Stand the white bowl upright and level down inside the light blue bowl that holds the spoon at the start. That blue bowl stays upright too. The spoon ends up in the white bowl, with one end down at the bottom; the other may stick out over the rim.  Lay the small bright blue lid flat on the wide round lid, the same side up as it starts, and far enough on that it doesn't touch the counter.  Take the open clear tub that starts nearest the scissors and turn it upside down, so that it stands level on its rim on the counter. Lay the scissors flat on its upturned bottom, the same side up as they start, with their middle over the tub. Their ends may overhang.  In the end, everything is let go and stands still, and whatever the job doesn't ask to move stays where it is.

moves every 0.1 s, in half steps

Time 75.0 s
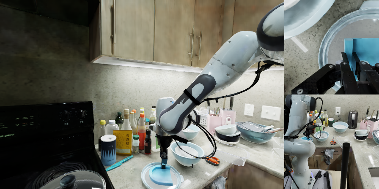C505 R534610400503600499491499400013e599473333

R487530506
R487530506
R486524508
R488518509
R488514509
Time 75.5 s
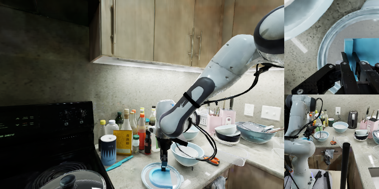C505 R534613399503600499491499400013e598474334

R487512511
R487512511
R487512511
R489510507
R491508506
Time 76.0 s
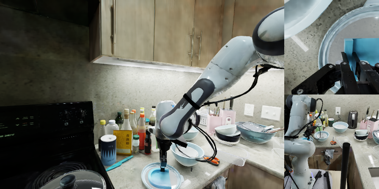C505 R533614400501600500491500400013e598475334

R495504504
R496502502
hold
hold
hold
R500502500498500499514
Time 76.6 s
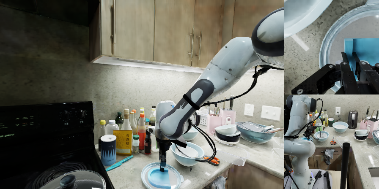C505 R532614401501600500490500400013e598476335

R500502500498500499514
R500502500498500499513
R501500498498500499505
R501496498
R501494498
R502494497
R502496497
R502496497
R502496497
R502496497
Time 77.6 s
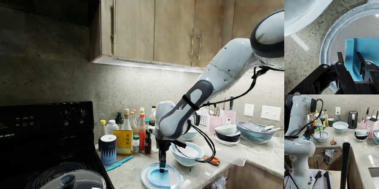C505 R532615401501600500490500400026e598476335

R502452497
R502406497
R502364497500500500508
R504340493499500502509
R509334489499500502506
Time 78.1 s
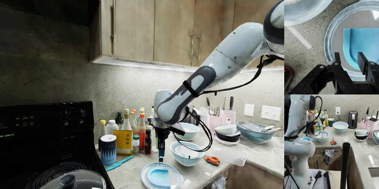C505 R531598402502600501489501401035e600469330

R513338487
R514390485
R514440485496496502500
R513482487495496504500
R510504487495496504500
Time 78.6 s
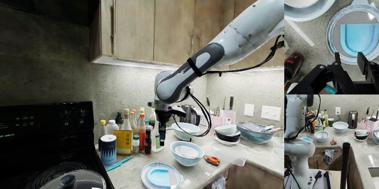C505 R531580402503600502489502401035e603461322

R510508487495496504500
R506506490495496504500
R504502493497496505500
R502500497
hold
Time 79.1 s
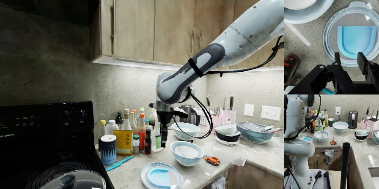C505 R533581401502600499490499400035e604461322

hold
R497496501
R497496501
hold
hold
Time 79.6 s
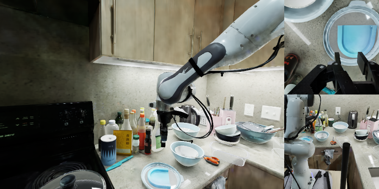C505 R532581400501600499491499400035e605461321

hold
hold
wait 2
R520502524498506499500e504506509
R579504581494518499500e517518534
R669508657488534500500e537538565
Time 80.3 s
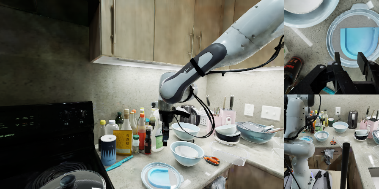C505 R538580405500600499486499401035e607461323

R650510641488530500500e532538562
R722518681483538501500e551560590
R793528692476546504500e572582608
R727526646479536504500e555574590
R789530644478540505500e579590597
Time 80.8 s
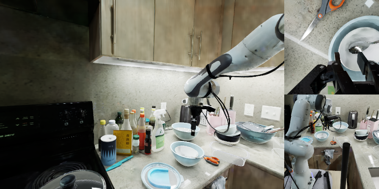C505 R588581436497600492459491409035e619468334

R683528589483526504500e549574573
R740524584482530506500e570586573
R776522566483532508500e585592568
R714518549487524506500e564578556
R706520535489522507500e568580549
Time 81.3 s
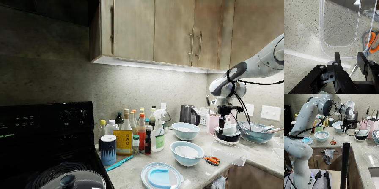C505 R634583448491599487443484420035e633477342

R639520522491514504500e546568540
R574516517490506501500e524556534
R525514513491502499500
R495510511493498500500
R488510509493498500500
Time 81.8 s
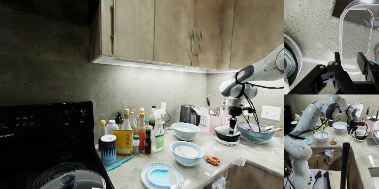C505 R653584450487598486438481424035e639482345

R490510505493498500500
R492510505494498499500
R496508507
R499502509
R505498508
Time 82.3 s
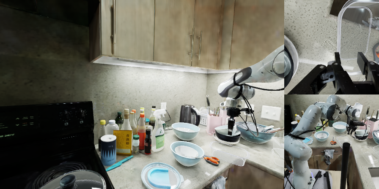C505 R651586450487598483439479424035e639485347

R507494504
R506494501
R504496498
hold
R500500496
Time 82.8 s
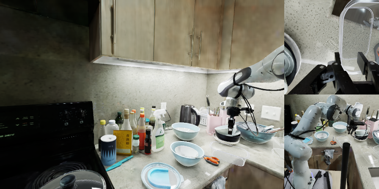C505 R651585451488598484439480424035e639486347

R500500496
R500500496
R500500496
R500500496
R500500496
R500500496
R500500496
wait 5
R496526495
R493558493
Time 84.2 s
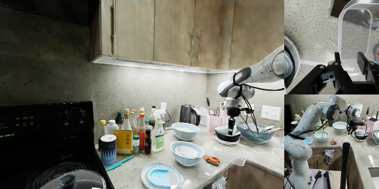C505 R651587450488598483438479424035e639485347

R491582492500498500500
R492576498
R494572501
R496564507
R498558508
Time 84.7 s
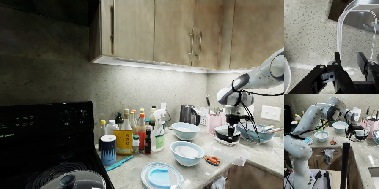C505 R650597447488598481438478424035e638487348

R496552510
R498546511
R497540512
R499536513
R499534513
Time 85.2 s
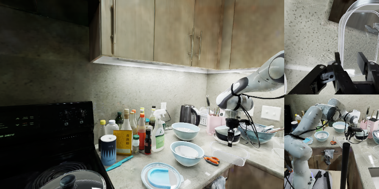C505 R649604445489598481438478424035e638489349

R499534513
R497534512
R496530514
R498524515
R500520516506496501500
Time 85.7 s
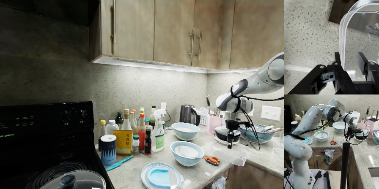C505 R649607445489598481438478424035e638490350

R500516516506498501500
R501516514
R498514511
R498510508
R498504508
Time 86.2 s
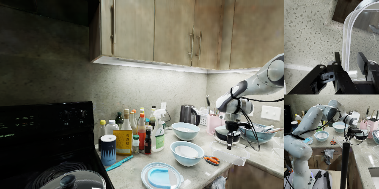C505 R649609446489598483439480424035e638490350

R496500507
R499498506
R500498504
R500498504
hold
